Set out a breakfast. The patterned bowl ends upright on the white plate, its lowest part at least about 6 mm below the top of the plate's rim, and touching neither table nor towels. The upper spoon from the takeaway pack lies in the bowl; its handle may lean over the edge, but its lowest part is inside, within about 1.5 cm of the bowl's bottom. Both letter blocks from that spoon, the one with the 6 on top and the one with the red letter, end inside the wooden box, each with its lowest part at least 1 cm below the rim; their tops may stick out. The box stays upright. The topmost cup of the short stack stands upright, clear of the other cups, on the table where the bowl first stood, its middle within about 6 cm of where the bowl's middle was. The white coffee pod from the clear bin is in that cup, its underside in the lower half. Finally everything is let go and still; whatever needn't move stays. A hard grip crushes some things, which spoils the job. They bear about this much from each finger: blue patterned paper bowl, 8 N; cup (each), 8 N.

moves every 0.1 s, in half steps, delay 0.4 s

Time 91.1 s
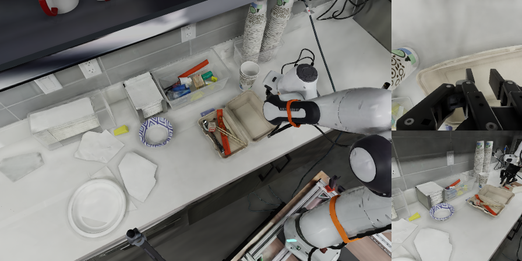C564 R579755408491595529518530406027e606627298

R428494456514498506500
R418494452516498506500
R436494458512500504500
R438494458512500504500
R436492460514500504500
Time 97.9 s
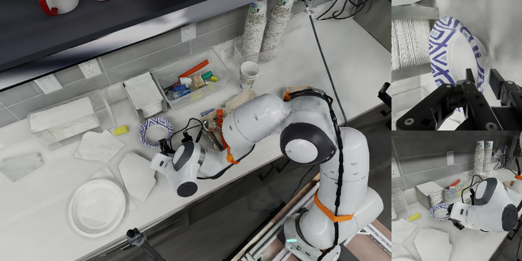C564 R465772370466559574524581446027e570651327

R492516508
R494512506
R494506502
R496502500
hold
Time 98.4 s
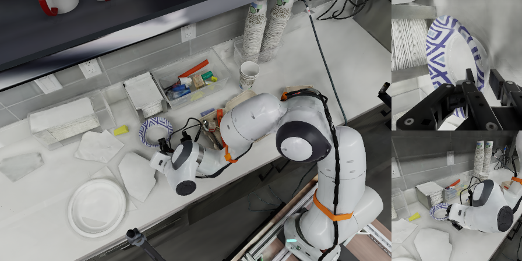C564 R464775371466559574524581446027e569653328

hold
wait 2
R500502500500502500488
R500502500500502500489
R500502500500500500491
hold
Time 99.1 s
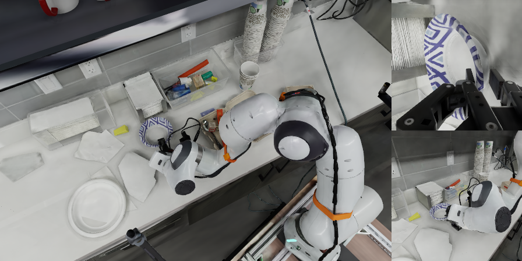C564 R463776372466559573524581446027e568654329

hold
hold
hold
hold
hold
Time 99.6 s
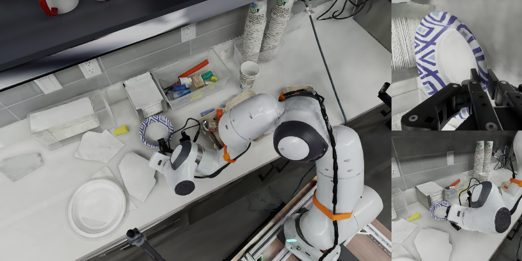C564 R463776372466559574524581447015e568654329

hold
R500486500
R500472500
R500436500
R502402498
R506412494
R510432494
R518464492
R524486490496500494500
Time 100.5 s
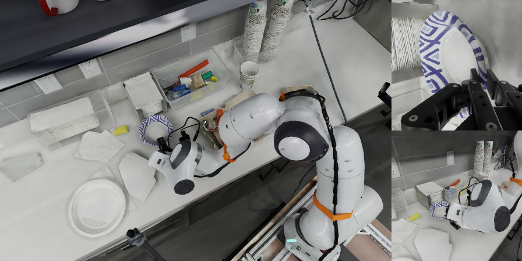C564 R462774373466558574523581447015e568653328

R524496490496500492500
R522494492496500494500
R516490494
R512490496
R506492496
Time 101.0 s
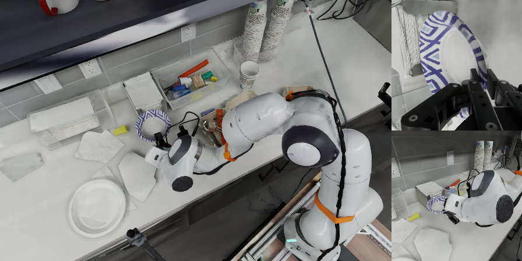C564 R461765373466557574522582447015e570648324

R502496498
hold
hold
hold
hold
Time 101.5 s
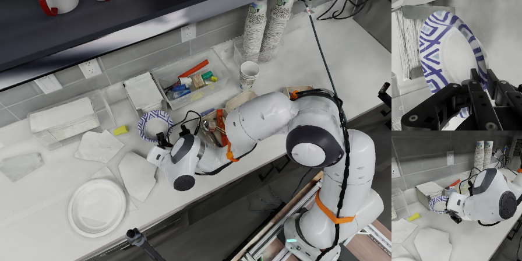C564 R464764372467559574524581446015e572647324

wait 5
R482500474498490498500
R468498448496482498500
R456496424496476496500
R462494436498480498500
R460494432500478498500
R458494428498476498500
R454492420498472496500
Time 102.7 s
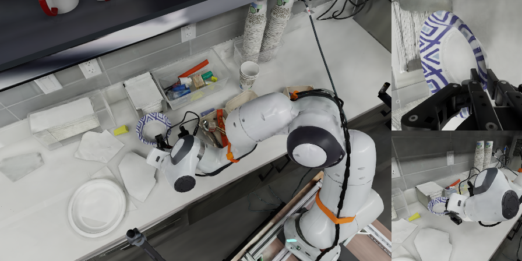C564 R461764368464561571527579446015e572646323

R462492438500476498500
R458492438500476498500
R454492434500474500500
R446492424500472500500
R452492438502476500500
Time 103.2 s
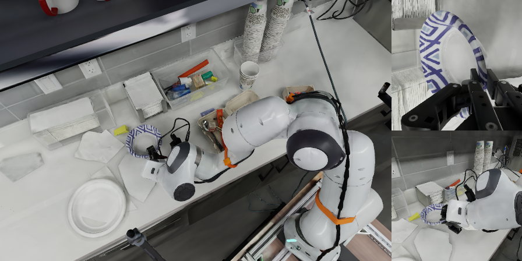C564 R454763354456564563536577448015e571646321

R450496436502476500500
R446502432502472500500
R438506422502470502500
R446508438500476502500
R444510436500476502500
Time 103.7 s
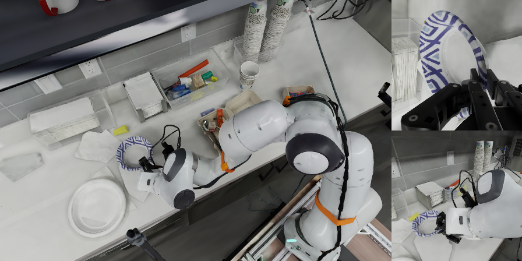C564 R448762341448565555544576452015e569646319

R440510432500472500500
R434510424500470500500
R444510438500476502500
R442512436500474502500
R440514432500472502500
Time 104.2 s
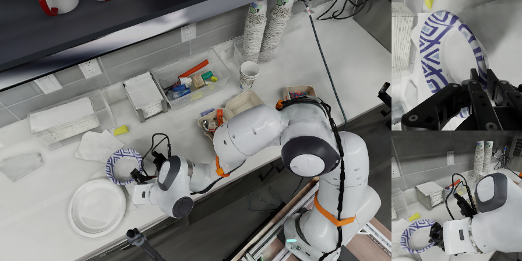C564 R440762329441566547551575459015e566648319

R436514426500472500500
R444514438500476500500
R446514444500478502500
R452514450500480502500
R456514458500482502500
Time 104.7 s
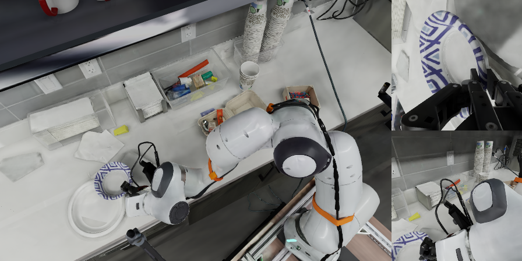C564 R432763316435566537558575467015e561651319

R460512462500484502500
R464512468502486502500
R468510474502488502500
R472510476502490502500
R474510480500490502500
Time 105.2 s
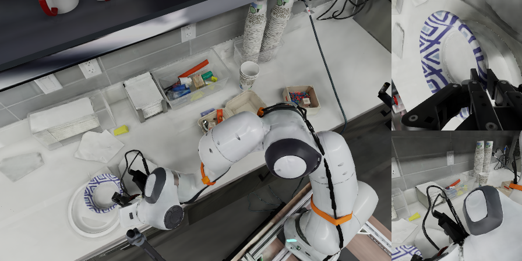C564 R425764306432567529562574473015e557656319

R476510480500490502500
R476512480500490502500
R478512484502492502500
R480510490502494502500
R484510492
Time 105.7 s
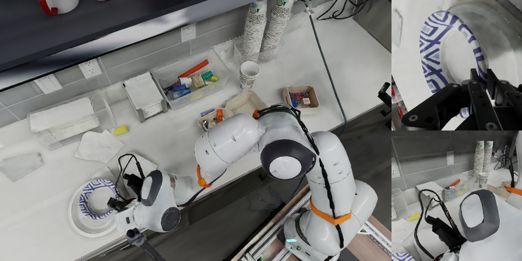C564 R422764302430567525563574477015e555658319

R486508496
R488508498
R488508498
R490508498
R492508498
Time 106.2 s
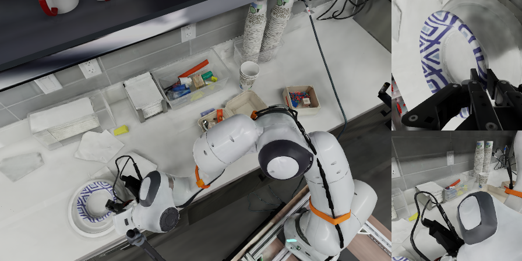C564 R421765300430567523564574478015e554659319

R496504500
hold
hold
hold
hold
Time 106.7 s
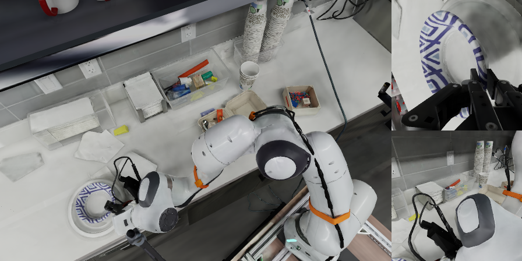C564 R420766299429567522564575480015e553660320

hold
R502512500
R502524500500500498500
R500532500
R500528498
R496524498498502498500
R494522498
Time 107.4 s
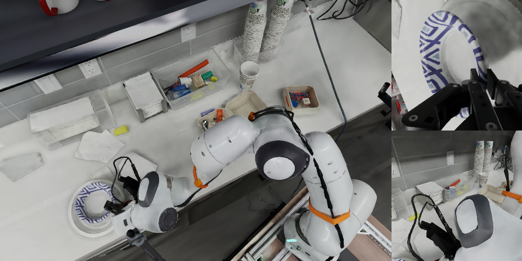C564 R419766299429567522563575480015e552661320

R494520498
R494522498
R496524500498502498500
R496522500
R496516500
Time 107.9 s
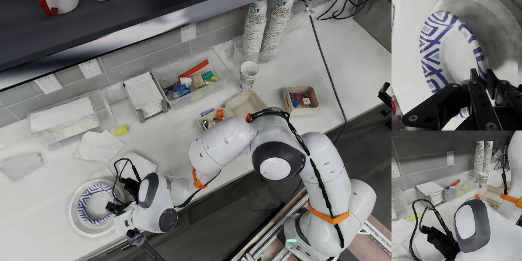C564 R420771299430568522565574480015e551663320

R496510500
R496506500
R496504500
hold
R498502500500502500511
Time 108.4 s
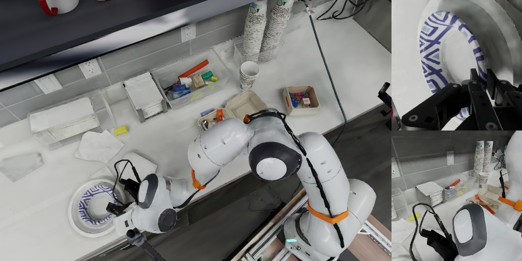C564 R419774299430568522565573480015e550665320

R500502502500502500511
R500500502500502500509
hold
hold
hold
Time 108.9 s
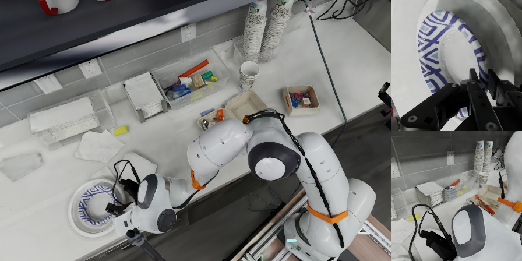C564 R419774299430569521565573479022e549666320

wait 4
R520478494
R538456488
R554440484
R568430488
R574432496
R574440504
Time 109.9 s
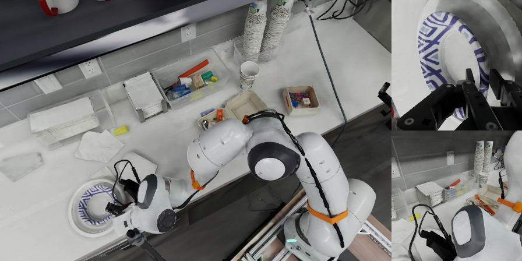C564 R419774299430568522565573478027e550665320

R580454530498516492500
R584464554496530488500
R572472552496526488500
R572474562498530488500
R576478572498534486500
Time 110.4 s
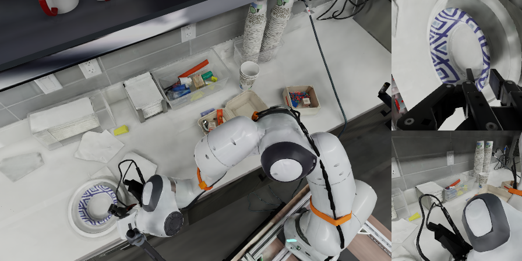C564 R425764296430568522564574478027e555656318

R568482562500530486500
R572482566500532484500
R576482570498534484500
R566484560500528486500
R572484562496522488521
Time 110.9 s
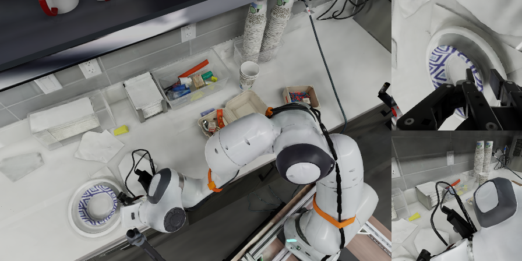C564 R434761306440573532562568460027e562649315

R578488566490518488521
R584490572486518486518
R588490574482514488509
R588490570480512490500
R590490566478510490500
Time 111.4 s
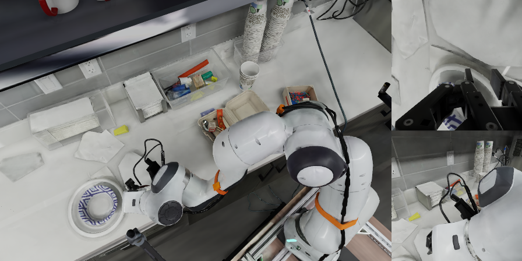C564 R443759317452578540556562445034e567644313

R572490544484506492500
R572490542484506492500
R574492544484508494500
R580492552480510492500
R566490544486506494500
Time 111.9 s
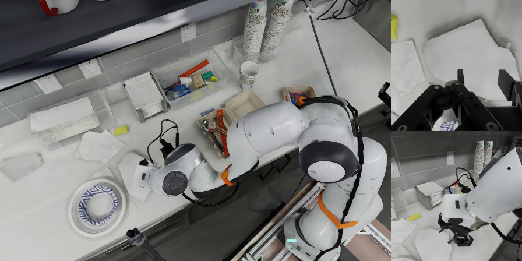C564 R455759332463586535552550431048e575640314

R568490546486506496500
R570490546484506496500
R578492554480508494500
R562490546486506496500
R564492548486506496500
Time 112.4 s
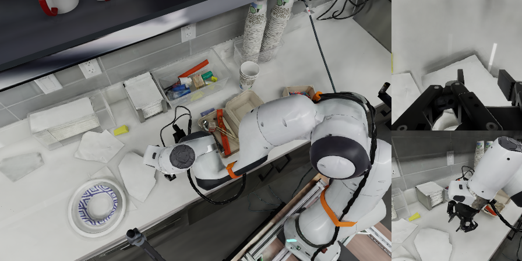C564 R466760342470591527548539421048e582637315

R568494550484508494500
R576494556482508492500
R562494548488506494500
R562494550486506494500
R564496548484508492500
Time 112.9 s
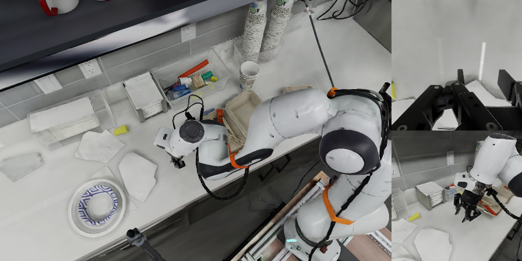C564 R477760351474595517542527413048e588636317

R570496556480510492500
R554494546484506496500
R550492550484506496500
R550494552480506496500
R556494560476510496500
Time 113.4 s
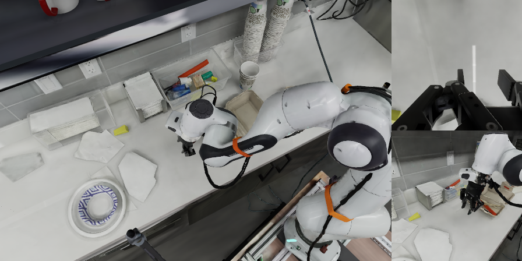C564 R489760361480598508535515408048e594636319

R542492550480506498500
R542492552480506500500
R546494554478508498500
R552494560478510498500
R542494554480506500500
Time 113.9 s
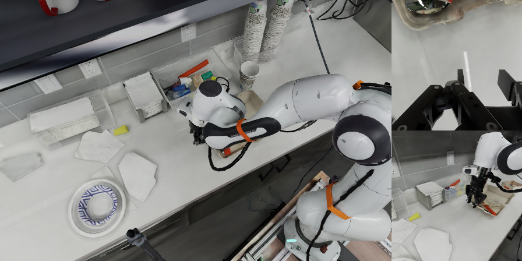C564 R501760372486599499527503404048e599636322

R536494550482506500500
R530494542484504502500
R528494538486504502500
R526494534488502502500
R522494530488500502500
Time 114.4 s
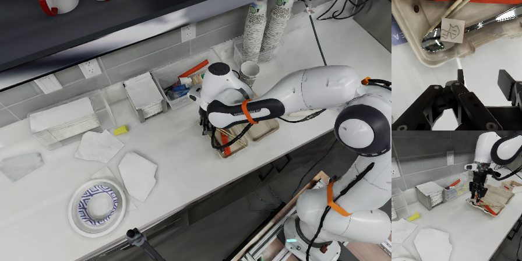C564 R511760381489599489519491402048e603639327

R518494526490500502500
R514494522492500502500
R514494522492500504500
R514494520492500504500
R514494520492498504500
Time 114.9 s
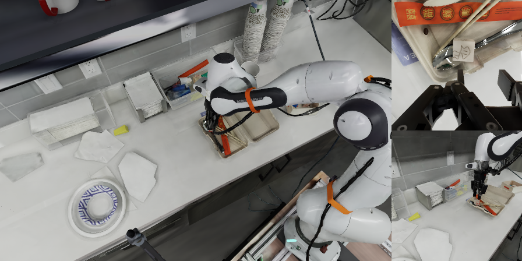C564 R516761387490598482514484402048e605642331

R510494518494498504500
R506494514496496504500
R504494510
R502494508
R502494506
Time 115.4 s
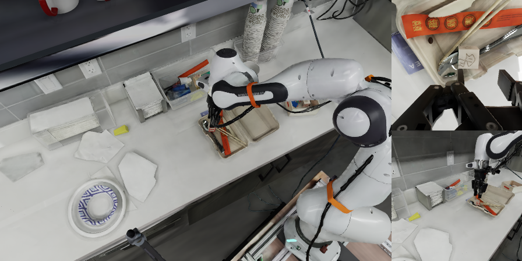C564 R518761389490597479511480403048e606643333

R502494506
R504494506
R504496504
R502498502
hold
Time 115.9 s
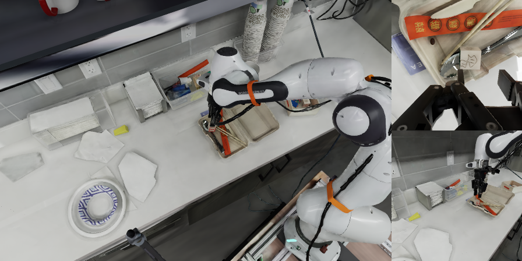C564 R519760390490597478512479403048e607644334

hold
hold
R510512506500506500500
R518524510500512500500
R514538506500512500500
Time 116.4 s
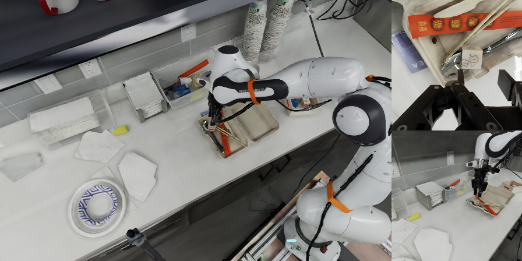C564 R519760391489597477514479403048e607644334

R506546500500510502500
R494548492502508502500
R490544490504506500500
R488538492504504500500
R490532494506504498500
R490530496506504498500
R492530498508504498500
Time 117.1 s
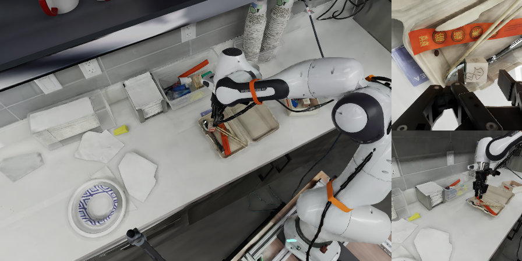C564 R522765391488596475510477403048e608646336

R494528500508504498500
R496524500508504496500
R496522500506504496500
R496518502506502496500
R494516502508502496500
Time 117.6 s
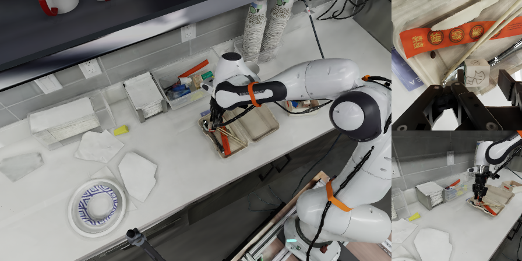C564 R521769390487596475510476403048e607647337

R494514504508502498500
R494514504508504498500
R496514504508504498500
R496514502506504496500
R496512500506502498460
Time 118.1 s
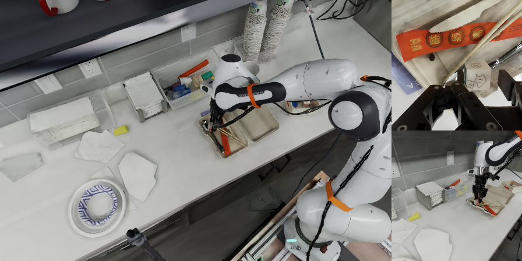C564 R521771390487596475510476404048e607648338

R496506498504502498460
R500502500502500500460
R502500502500500500465
R504500502500500500471
R504500500500500500471
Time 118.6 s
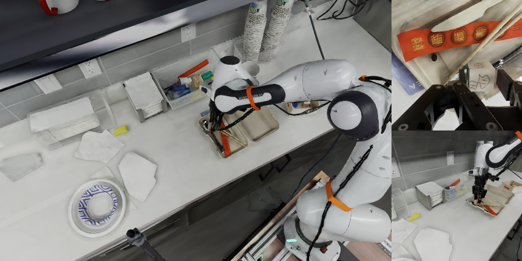C564 R520772390487597477509478403040e606648338

R502498500500500500471
R502498500
hold
hold
hold
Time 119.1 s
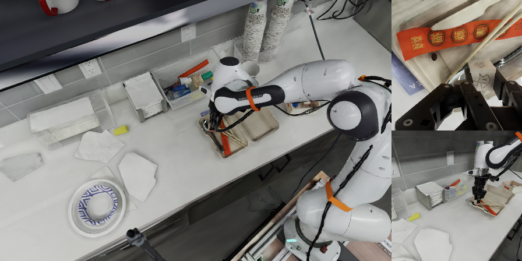C564 R520772390487597478508479403030e606648338

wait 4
R512454506
R520408514502500498490
R548378516504498496490
R572364516506498494490
R588400516506496494490
R596440513506496494490
R598474509504496496490
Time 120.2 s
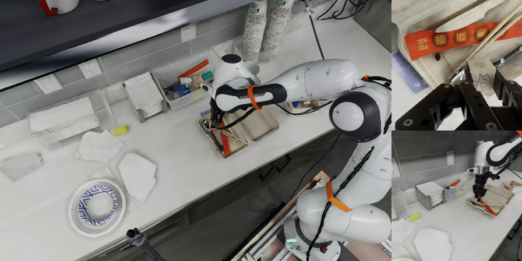C564 R522768392487597479507480402030e607646336

R570490500
R566494502500496500490
R566492508502496500490
R574490514504496500490
R558490512
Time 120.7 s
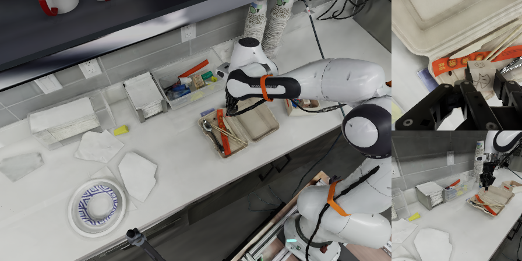C564 R538754398491598484506485401030e609637323

R562490516504496500490
R564492518506496500490
R574492524506496500490
R558492518506498502490
R560492518
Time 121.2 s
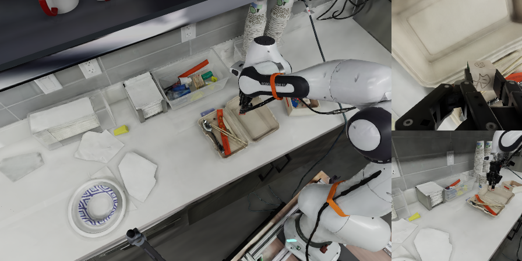C564 R552754401493599486506486401030e611634319

R564492520506498502490
R574492524506496500490
R556492518506496502490
R558494520506496502490
R562494520506496500490
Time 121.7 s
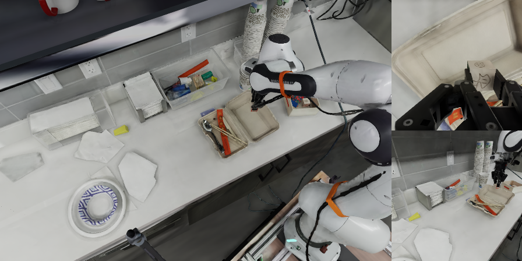C564 R566754406495599488506489401030e612633316

R574494524506496500490
R558494520
R562496522504496500490
R566496524506496500490
R576494530506494498490
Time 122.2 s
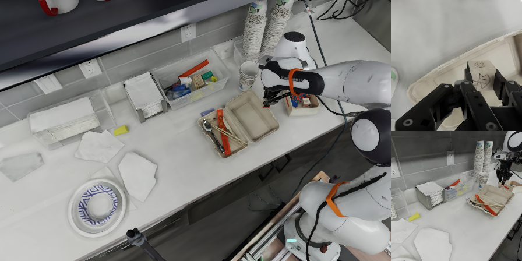C564 R580754411496600492506492401030e613632315

R560494526506494498490
R562494528506494498490
R566494532506494498490
R572494534506494498490
R560494530504494500490
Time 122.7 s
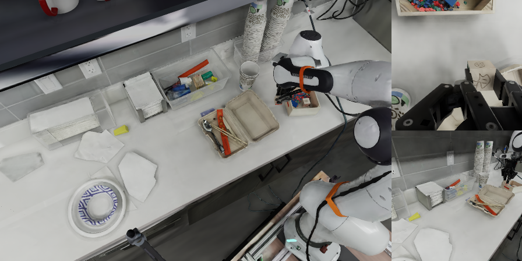C564 R594754415497600495505495400030e615632314

R550496530504494500490
R540498528504494502490
R534502528502494502490
R530504526
R524504526
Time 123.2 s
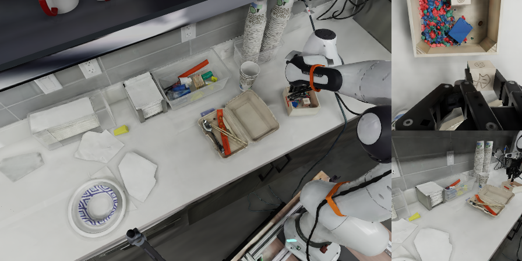C564 R608753418500600498505498400030e618633314

R516506524502496504490
R512506524502496504490
R512506522502494504490
R512506522500494502490
R512506522500494502490
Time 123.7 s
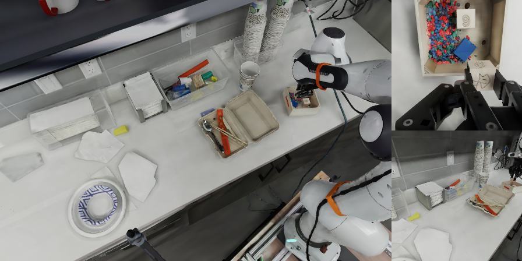C564 R616753421501600500506500400030e619633314

R506506520500494504490
R500506518500496504490
R496506516500496504490
R494506514500496504490
R494506514500496504490
